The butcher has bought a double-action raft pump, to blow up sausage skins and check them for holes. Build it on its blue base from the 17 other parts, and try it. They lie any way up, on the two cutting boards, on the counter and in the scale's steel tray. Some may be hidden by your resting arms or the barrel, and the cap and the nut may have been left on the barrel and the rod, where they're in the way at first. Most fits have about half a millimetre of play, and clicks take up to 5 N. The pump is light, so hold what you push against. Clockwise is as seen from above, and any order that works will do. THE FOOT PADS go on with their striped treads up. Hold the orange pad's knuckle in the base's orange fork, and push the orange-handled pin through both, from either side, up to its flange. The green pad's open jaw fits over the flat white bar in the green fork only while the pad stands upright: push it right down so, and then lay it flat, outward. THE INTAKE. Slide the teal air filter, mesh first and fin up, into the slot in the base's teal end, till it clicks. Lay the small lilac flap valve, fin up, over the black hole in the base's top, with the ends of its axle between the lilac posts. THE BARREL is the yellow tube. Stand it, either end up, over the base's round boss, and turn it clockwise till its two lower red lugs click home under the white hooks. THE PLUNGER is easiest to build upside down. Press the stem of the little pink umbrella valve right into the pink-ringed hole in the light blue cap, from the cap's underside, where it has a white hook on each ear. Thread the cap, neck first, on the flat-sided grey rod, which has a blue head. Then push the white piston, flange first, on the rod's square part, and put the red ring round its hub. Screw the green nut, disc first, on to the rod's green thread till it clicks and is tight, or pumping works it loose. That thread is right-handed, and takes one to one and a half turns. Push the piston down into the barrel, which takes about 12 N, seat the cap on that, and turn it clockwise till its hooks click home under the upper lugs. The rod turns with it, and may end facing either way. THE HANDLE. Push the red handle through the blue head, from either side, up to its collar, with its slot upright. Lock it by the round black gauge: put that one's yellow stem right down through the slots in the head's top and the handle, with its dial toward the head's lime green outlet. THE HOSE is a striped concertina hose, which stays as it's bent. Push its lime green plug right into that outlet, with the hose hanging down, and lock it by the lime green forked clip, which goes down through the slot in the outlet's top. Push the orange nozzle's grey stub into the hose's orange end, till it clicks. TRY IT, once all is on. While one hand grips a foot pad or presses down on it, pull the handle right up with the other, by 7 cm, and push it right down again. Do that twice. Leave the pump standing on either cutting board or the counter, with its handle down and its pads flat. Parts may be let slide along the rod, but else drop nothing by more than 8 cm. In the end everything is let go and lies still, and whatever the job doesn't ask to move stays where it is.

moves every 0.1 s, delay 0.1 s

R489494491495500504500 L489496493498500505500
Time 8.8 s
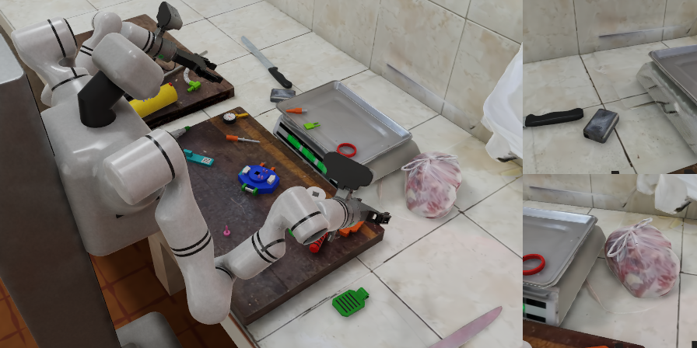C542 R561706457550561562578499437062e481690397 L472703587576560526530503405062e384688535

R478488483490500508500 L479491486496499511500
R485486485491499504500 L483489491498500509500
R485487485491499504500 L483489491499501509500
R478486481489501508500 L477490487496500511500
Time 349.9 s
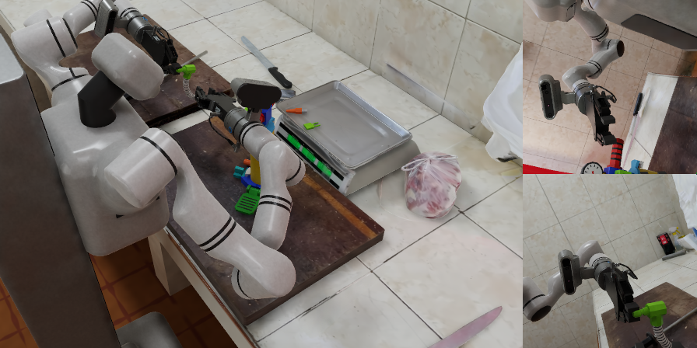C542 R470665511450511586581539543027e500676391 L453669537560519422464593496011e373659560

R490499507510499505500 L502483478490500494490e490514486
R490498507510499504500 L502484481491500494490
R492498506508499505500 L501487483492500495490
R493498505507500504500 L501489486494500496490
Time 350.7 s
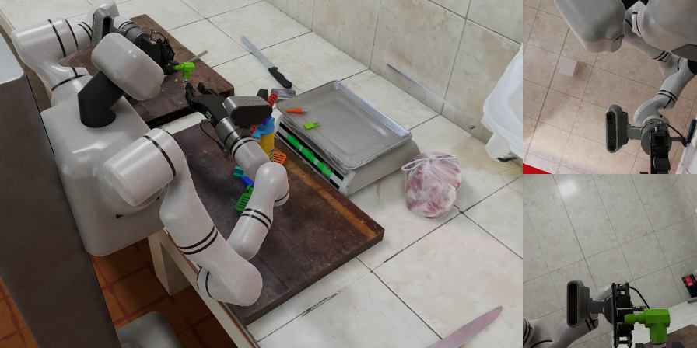C542 R464665516448488584578534553027e485689398 L454658523561494421477594475011e368669551

L501494494497500498490
L501494494497500498490
L501495494497500498490
L500496495
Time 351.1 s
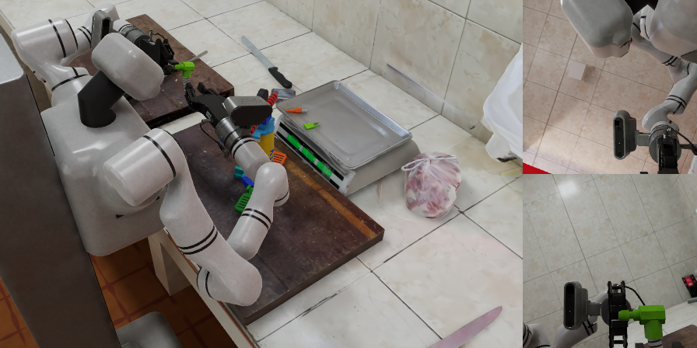C542 R464665516448488584578534553027e485688398 L454656520561490421479593471011e368670549

Re504497497 L500497497
Re504497497 L500498499
hold
hold
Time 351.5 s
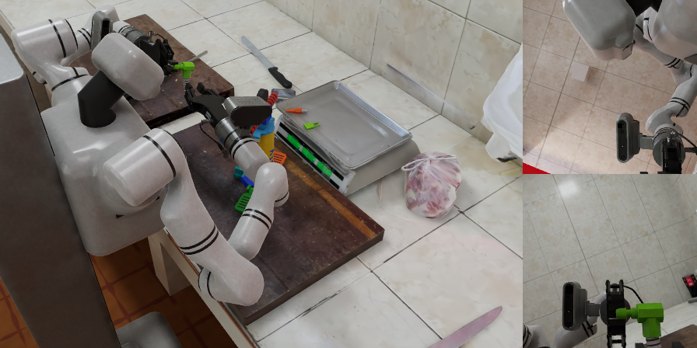C542 R464665515448488584578534553027e486688398 L454656519561489421479593471011e368671548

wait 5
R496499508
R492498514500501500500
R491497514
R494496507
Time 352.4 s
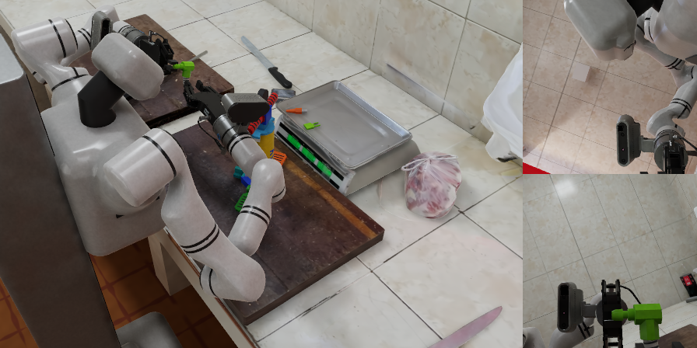C542 R462665519448489585578535552027e486688400 L454655519561488421480593470011e368671548

R495497506
R494498507
R494497507
R496498506e506497502
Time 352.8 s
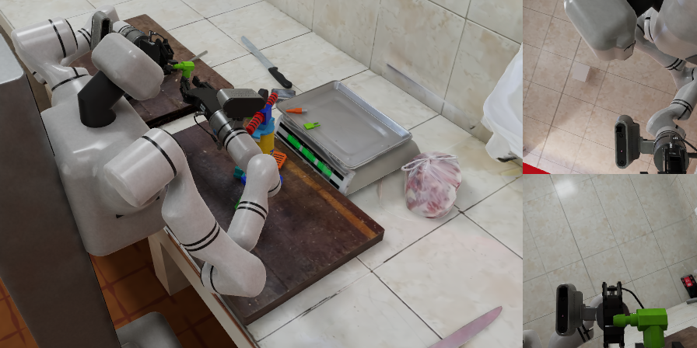C542 R460665522449488585578534552027e486689402 L454655519561488421480593470011e368671548

R497498504e507496499
R498500504
R497499505
R496499505
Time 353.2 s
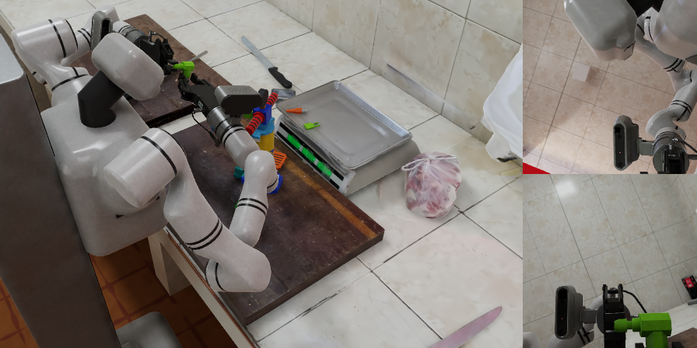C542 R459664524448488585578534552027e488688403 L454655519561488421480593470011e368671548

R497499503501500500480
R499499501501500500480
R500500501500500501488e503498498
R500500500500500500490e504498498
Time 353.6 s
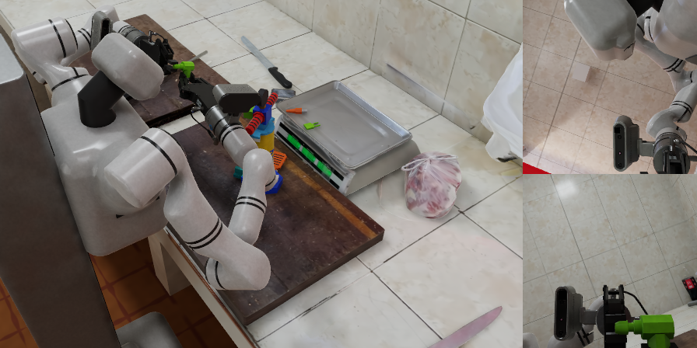C542 R458664525449488585578534552017e488688404 L454655519561488421480593470011e368671548

R500500500500500500490
R499500500500500500490
hold
hold
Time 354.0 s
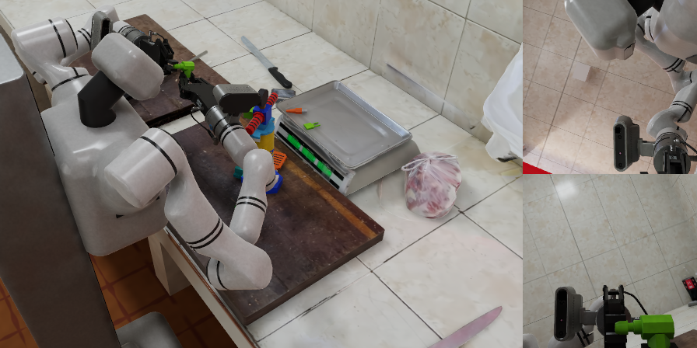C542 R458664525449488585578534552017e489688404 L454655519561488421480593470011e368671548

hold
hold
L499500500500501500514
L499500500500501500511
L500500500500500500508
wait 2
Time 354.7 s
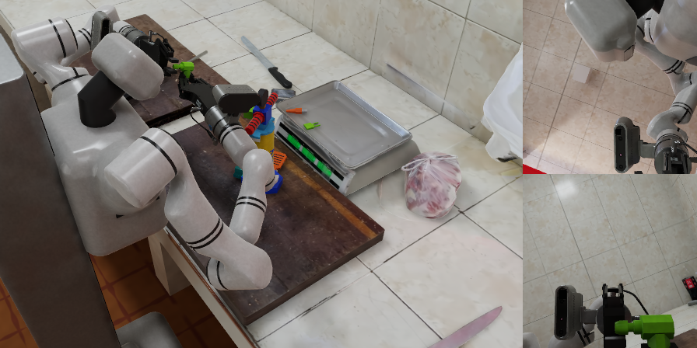C542 R458664525449488585578534552017e489688404 L454655519560488421480593470021e368671549

hold
L493502508
L487503517
L484503523
L483502523
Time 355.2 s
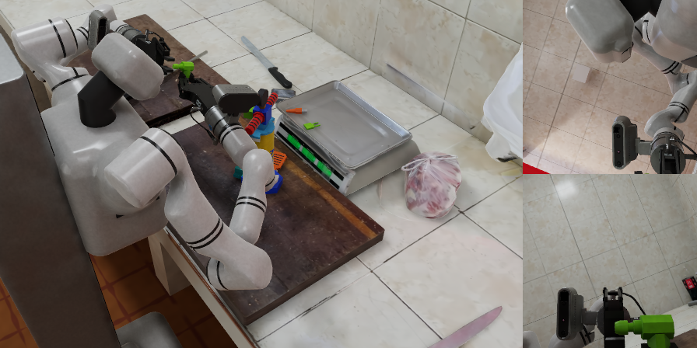C542 R458664525449488585578534552017e489688404 L451656522560488421479593470021e368670549

R505484497500501498490 L503489518506499500508
R509468495500501497490 L523477514512498501508
R512456492501501494490 L535468511517499500506
R512454491501501493490 L538465511519499501500
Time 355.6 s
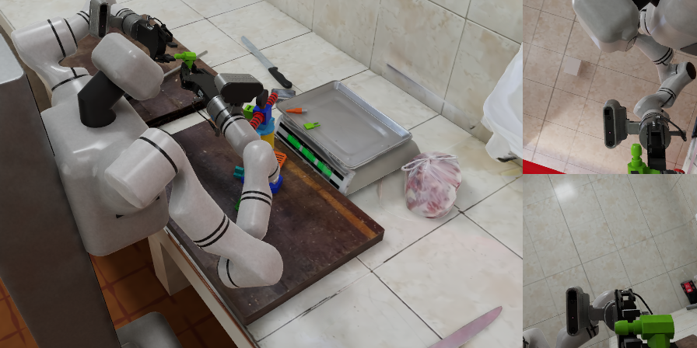C542 R461655524449488585579533551017e495683403 L454651531562496421479596479027e371662556

R512459491501501492490 L534471506518499502500
R511467492500500492490 L527478501516500502500
R511471493500500493490 L523484499514500503500
R516474490501501492490 L523486496514500504500
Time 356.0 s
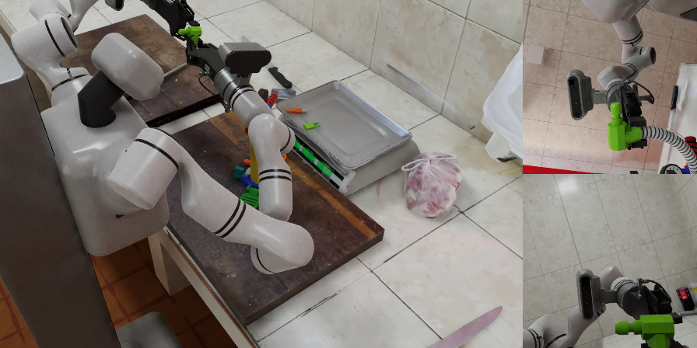C542 R465640520449492586582527551017e508672401 L466641533562513423477597498028e378650565

R520477486501501491490 L522488493514500505500e520472510
R522479486500501491490 L520489492513500505500e521474508
R526491485500501489490 L519490491513500504500
R530500482500502487490 L519492489513500505500
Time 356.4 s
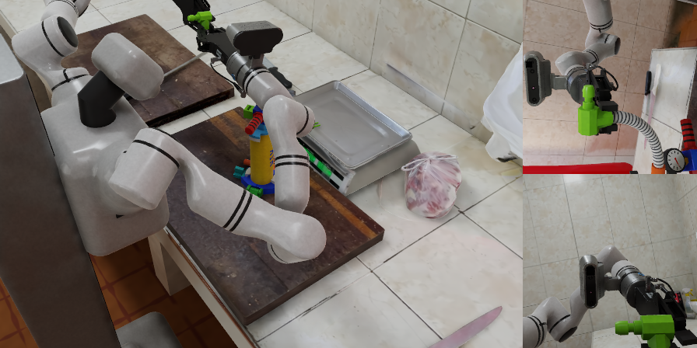C542 R474628514449497586585514551017e514662398 L475636530561533428469594517028e387637569

R531504482499502489490 L518492489512500506500
R527513484500501491490e495504492 L518492488512500506500
R525523485500501492490e491512493 L519492488513500505500
R523526486499501493490 L518492488512500505500
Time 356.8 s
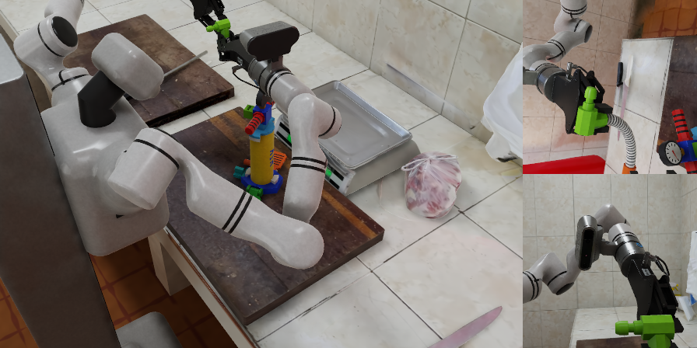C542 R484631507451505587587499549017e513660394 L482635526557550435460586532028e395625570

R520528489500501494490 L517493488512500505500
R516532491500501496490 L516494487513501505500
R513534492499501497490 L515494486512502504500
R513534493499501497490 L514497482514503505500
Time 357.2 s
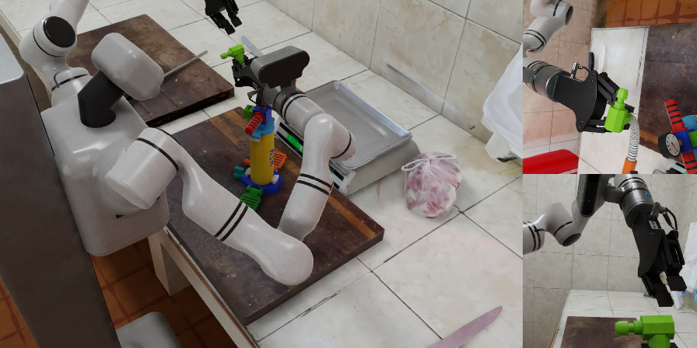C542 R491643503452509587587490549017e509665391 L489633521552565445454576546028e406613566

R512535493500500497490 L514501479516503506500
R508523495 L509498483510503503500
R506517497 L506503482510505503500
R506518496500500499490 L505513481515506506500
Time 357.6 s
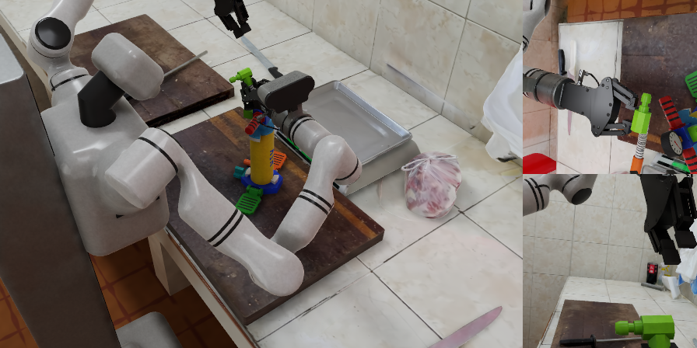C542 R495654500453511587586486549017e506669390 L493633515547576455452565559028e416605560

R505514497 L502514475514509505500
R502506499 L499512478510508503500
L498513486508506503500
L498511488507505503500e515500489
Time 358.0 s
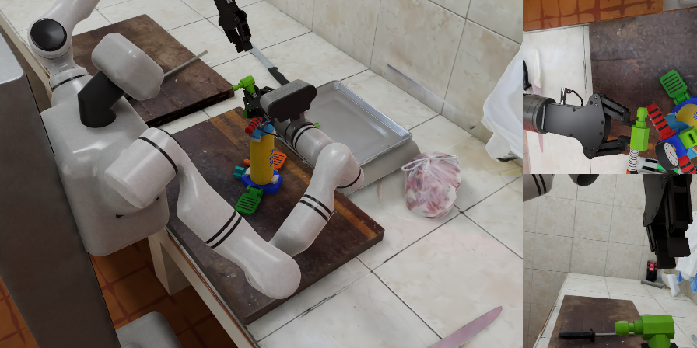C542 R496658499453512587586485549017e504671390 L494639508538586466454549574028e426600552

L499508490506504502500
L499506491504504502500
L499506493503503501500
L499506495503502501500
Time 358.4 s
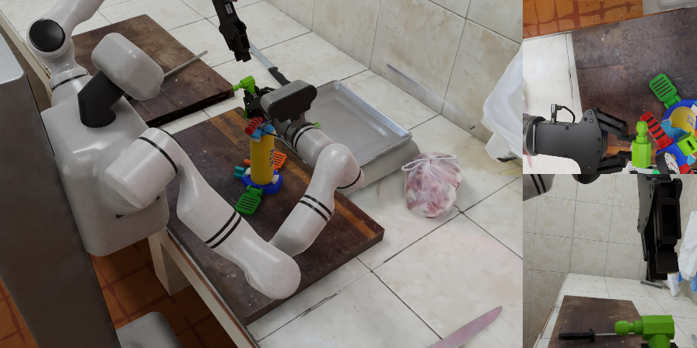C542 R496658499453512587586485549017e504671390 L493642504533590471457542580028e430599549

L499506495503502501500
L500505494503502502500
L500504496503502502500
L500502497
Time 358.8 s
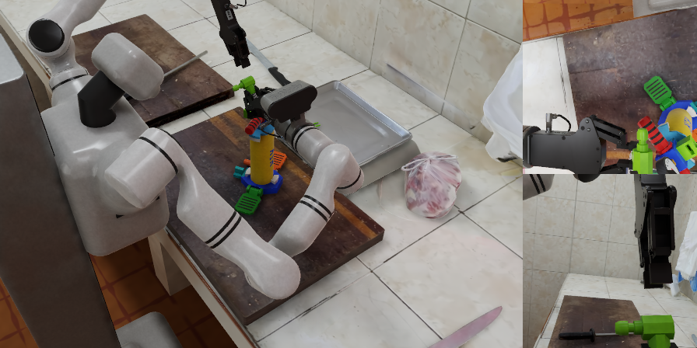C542 R496658499453512587586485549017e504671390 L493644502531591474459538583028e432599547

hold
hold
hold
L503509498
L505515496
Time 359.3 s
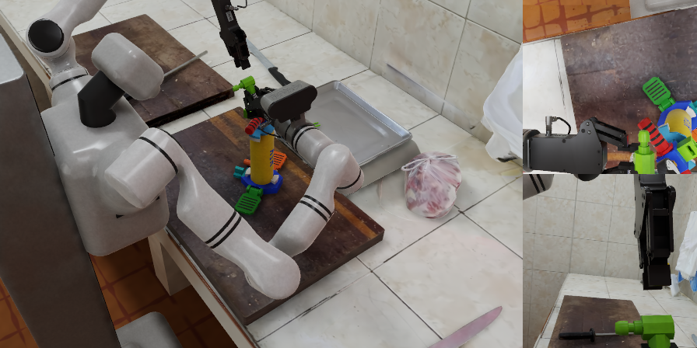C542 R496658499453512587586485549017e504671390 L493645502530592474459537583028e433599546

L505517495
L502510497
L502508498
L503508498
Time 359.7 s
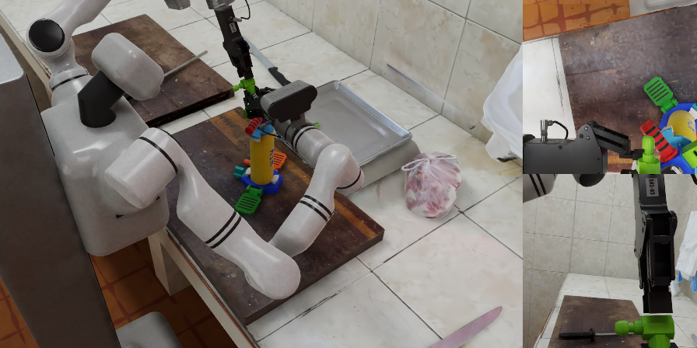C542 R496658499453512587586485549017e504671390 L494650500530592474459537584028e434601547

L503509498
L502508498
L501505499
L502505499
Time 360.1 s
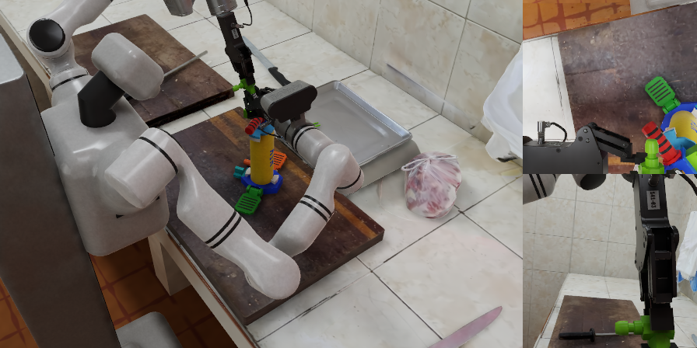C542 R496658499453512587586485549017e504671390 L495653499530592474459537584028e435603547

L503506499
L502507499
L501505499
L501502500499499500479
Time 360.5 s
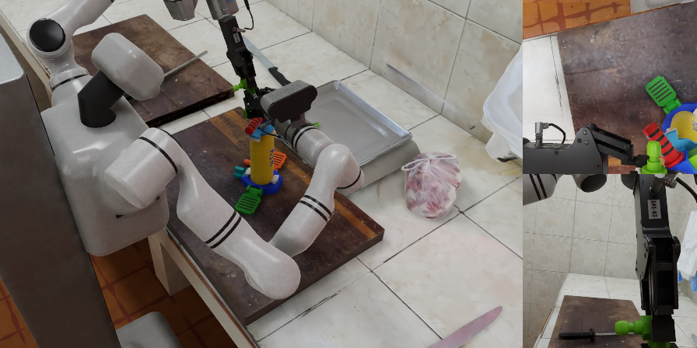C542 R496658499453512587586485549017e504671390 L496655499530592474459537584028e435604548

L500501500499499500479
L500500500500500500487
L500500500500500500489
L500499500500500500489
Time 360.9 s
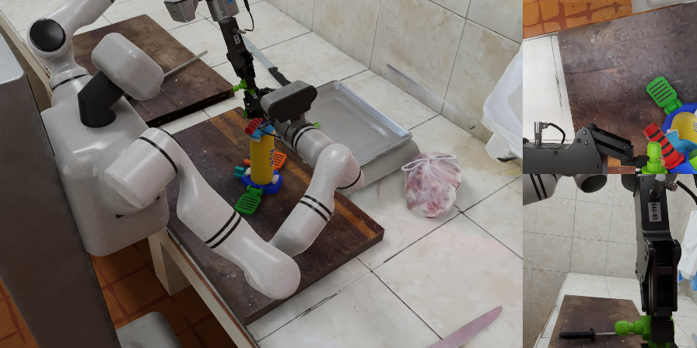C542 R496658499453512587586485549017e504671390 L496655499530592474459537583019e435604548

L500499500500500500489
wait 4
R500500500500500500514
R500500500500500500510
R500500500500500500507
hold
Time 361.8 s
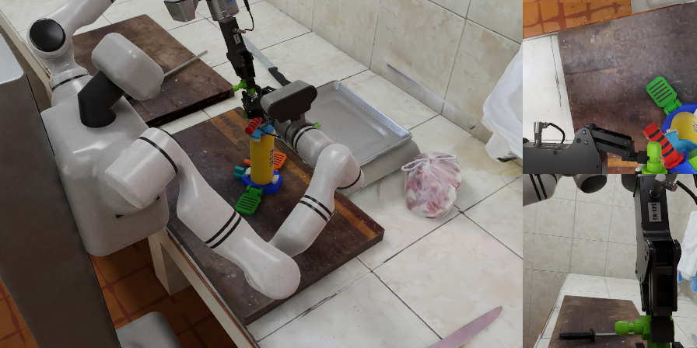C542 R496658499453512587586485549027e504671390 L496655499530592474459537583019e435604548

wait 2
R506498491
R511497482
R515497476
R514498475
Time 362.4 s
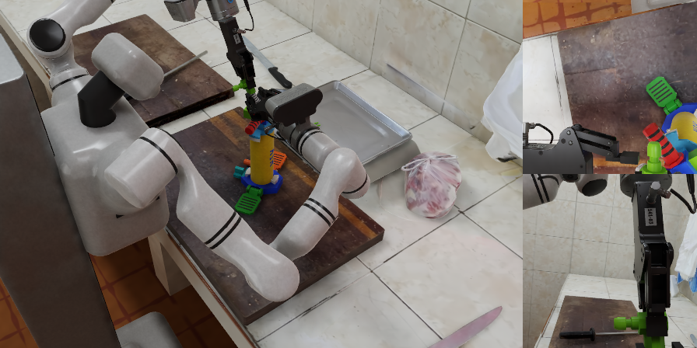C542 R499657495452511587586485549027e504670388 L496655499530592474459537583020e435604548

R511512478494501504535 L506491508503505497490
R507527481489502509535 L513482516507510494490
R503523488491501507523 L511484513505506495490
R505524492493501503506 L509486510505505497490
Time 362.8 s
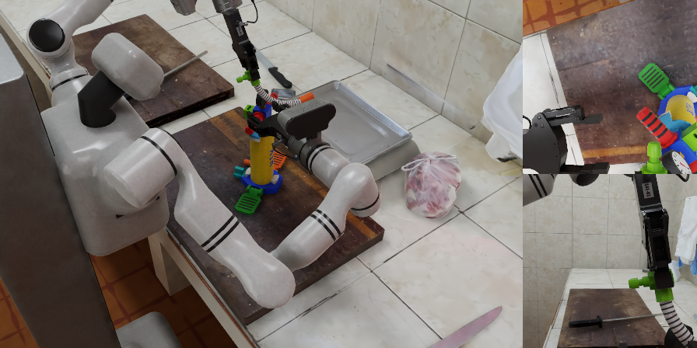C542 R502663487453515587587495549058e503668384 L499651503533592477468534588020e436602546

R508530492492501501500 L510485513507507496490
R510536491490502501500 L513482515507507495490
R506521494494502501500 L507489509504505498490
R507521498496501497500e499504503 L503493514505500500490
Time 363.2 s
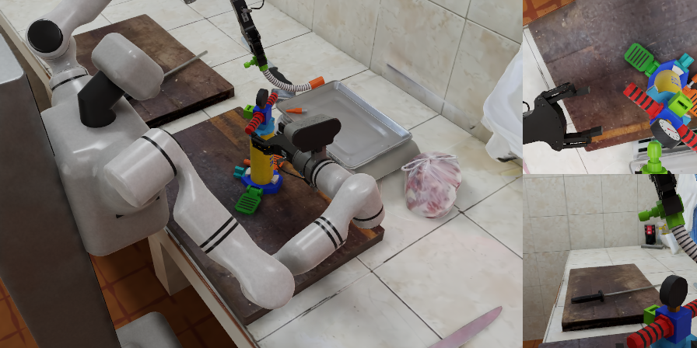C542 R505674484454524585588503547061e502668382 L503645507536591481479528594020e436599543

R511529500495501493500e501504506 L502495522508499500490
R513535501494501492500 L503494526510498500490
R508521501496500495500 L502495517506498500490
R507521503496501495500 L501497505497486501490
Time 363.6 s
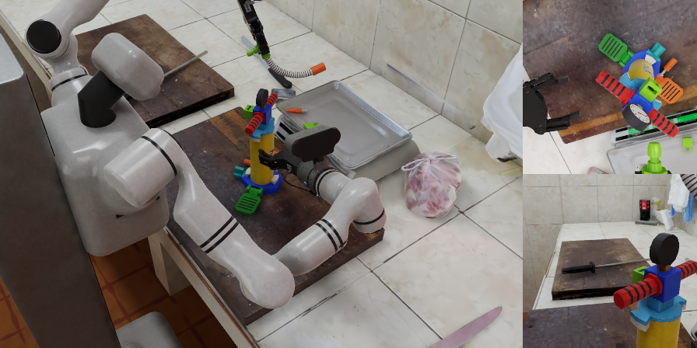C542 R509685483457534584589498546061e502669384 L504643515536593491478518596020e436596540

R508529505496501493500 L500500501490472502490
R509536506495501492500 L500500500488468503490
R506522504496501496500 L500500500493482502490
R500520508497502499500 L500500500492481502490
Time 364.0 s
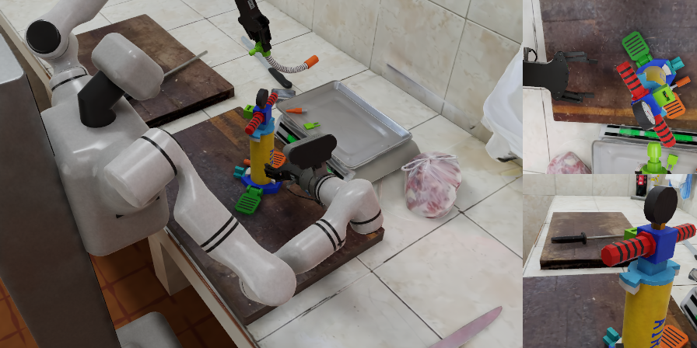C542 R512697485462543582589493545061e502670385 L504643516536593492446528580019e436595539

R498527513496503500500 L499501500488471502490
R495533515495503500500 L500501500488468503490
R497519510497501500500 L500501502493482502490
R493517512498502502500 L500500500491476502490
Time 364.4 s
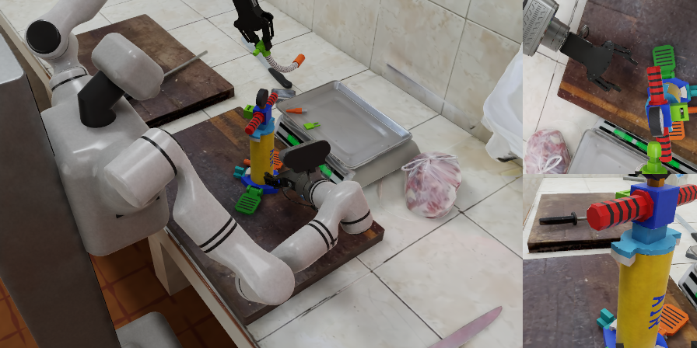C542 R512707489465548581591495542061e500673388 L504643516536593492420535549019e436595539

R491523517497504504500 L500501500485460503490
R489519513497502503500 L500500500489471502490
R495506506e496507507 L500500500488470503490
R500500502e497504504 L500501501483456504490
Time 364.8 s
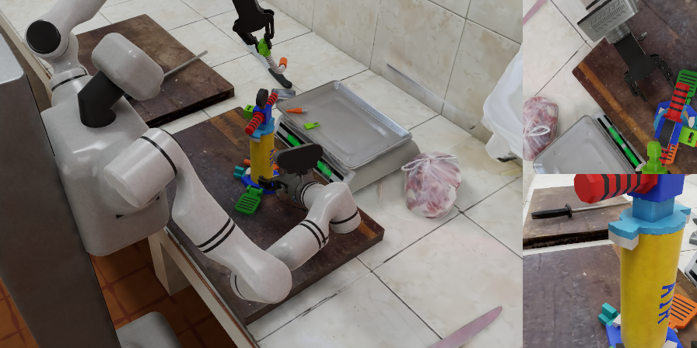C542 R509714494466550580592500539061e499676390 L504643516536593492407536502019e435595540

L494507511493466504490
L488512519503481504490
L484516522506484505490
L484517521506483504490
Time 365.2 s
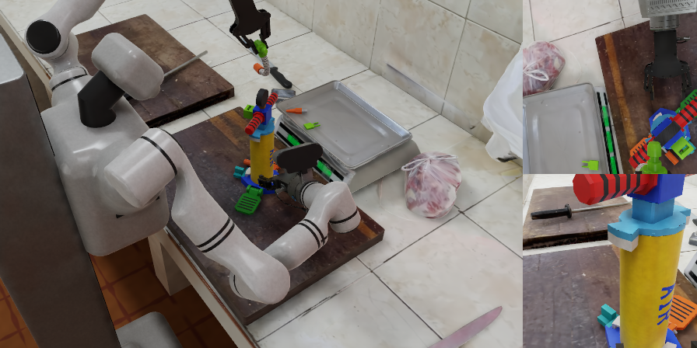C542 R509714494466549580592500539061e498677391 L501646520533594500414530458019e434594540

L484518521506483504490
L484518521507484503490
L484520518506483503490
L483522515504483503490
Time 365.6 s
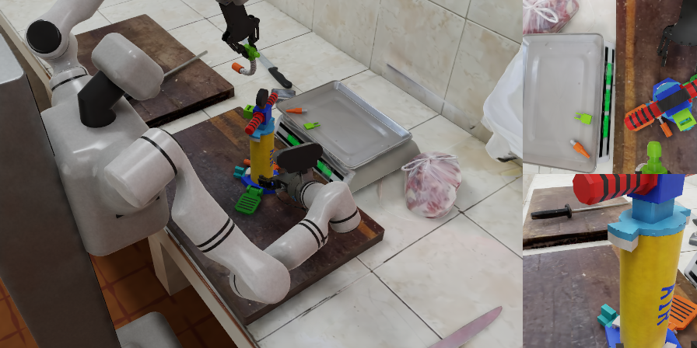C542 R509714494466549580592500539061e498677391 L495653528527595515426530440019e433595542

L483528508501483504490
L483533502498484505490
L486535493494487506490
L488534487492489507490
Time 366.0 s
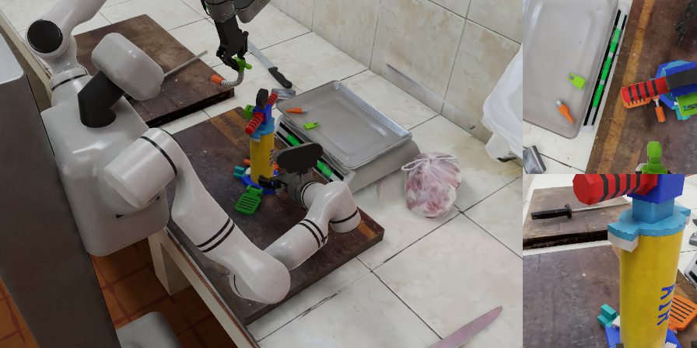C542 R509714494466549580592500539061e498677391 L489664530517596520442526423019e434597544

L492526488494492505490
L493523487494494505490
L494522487493494505490
L494522487493494505490
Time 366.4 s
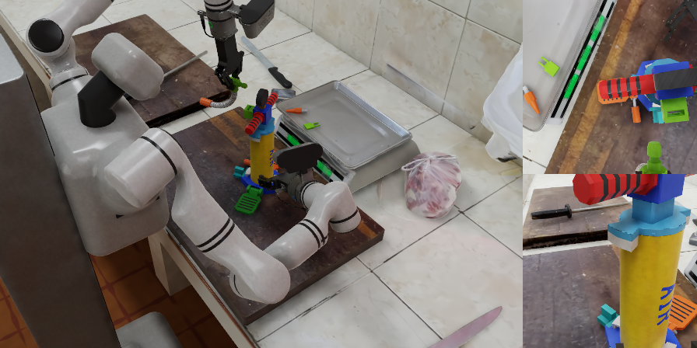C542 R509714494466549580592500539061e498677391 L486674525508599512450515415019e437602545

L495518490494495503490
L497510494497498502490
L497508496498498502490
L497509494497498502490
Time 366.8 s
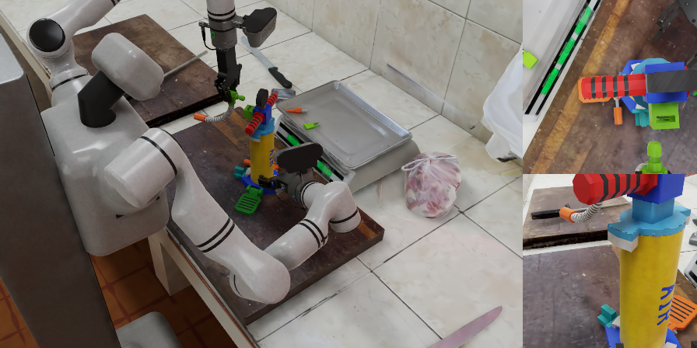C542 R509714494466549580592500539061e498677391 L484679522504600506455507411019e438606546

L497510495497498502490
L497508496498498502490
L497507496498498502490
L498507495498498502490
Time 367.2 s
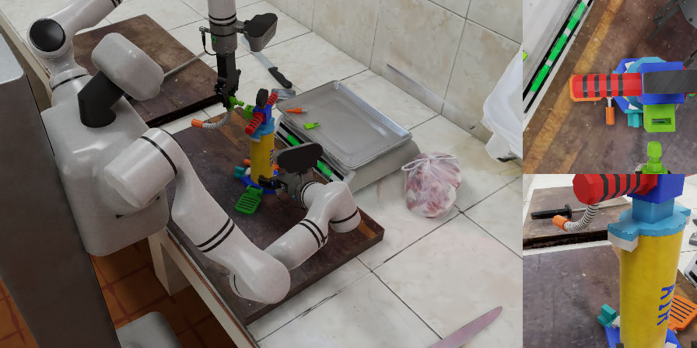C542 R509714494466549580592500539061e498677391 L483682520502600503457503410019e439607546

L498508496498498502490
L498507496498498502490
L499504499
hold
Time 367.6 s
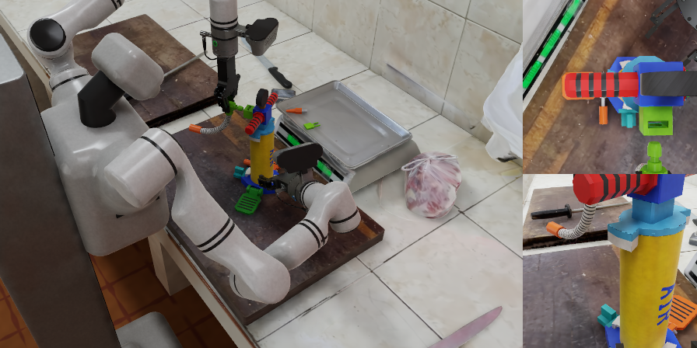C542 R509714494466549580592500539061e498677391 L483684519499600501459500409019e439609546

hold
hold
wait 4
R495489510
R491478519
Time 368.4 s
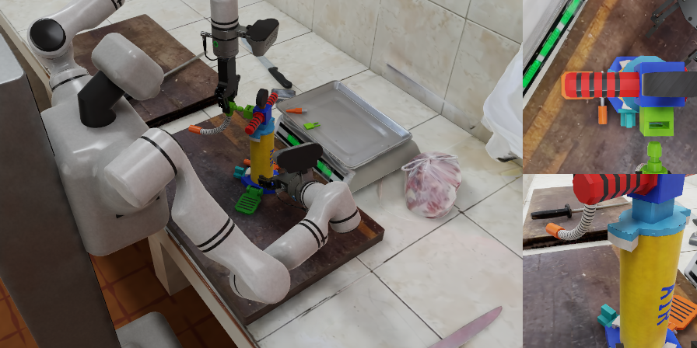C542 R509714495466550580592501538061e499677392 L483684519499600500459500409019e440609546

R492480517
R494483515
R493484515500499500500
R492482516
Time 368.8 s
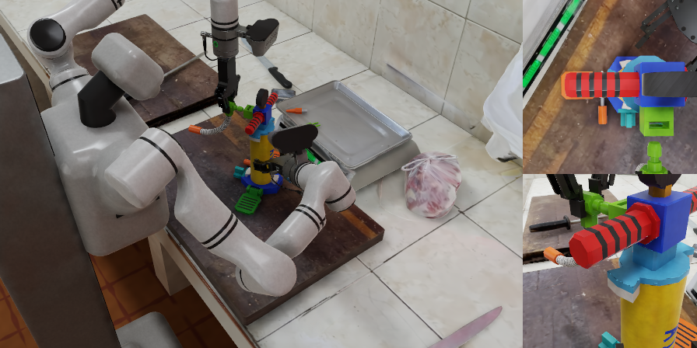C542 R506706502466549580592501539061e501676394 L483684519499600500459500409019e440609546

R495489510
R496496510
R495502510
R494502510
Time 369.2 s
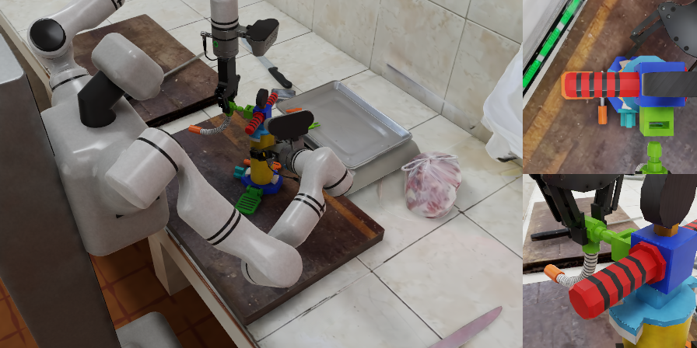C542 R504703506465549580592501539061e503675397 L483684519499600500459500409019e440609546

R495501508
R497500506
R497502505
R497503506
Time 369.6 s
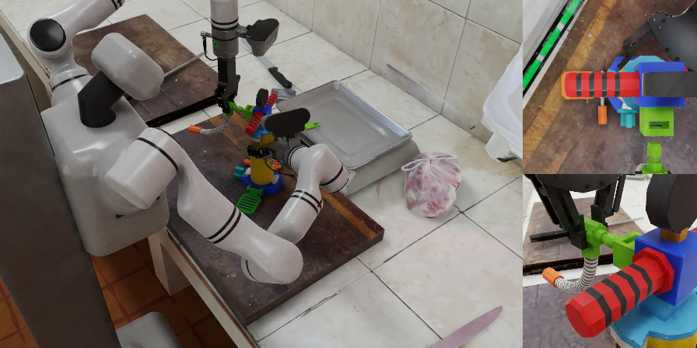C542 R503703509465549580592500540061e503676399 L483684519499600500459500409019e440609546

R497504506
R497503506
R498502503500500500482
R499501501500500500482
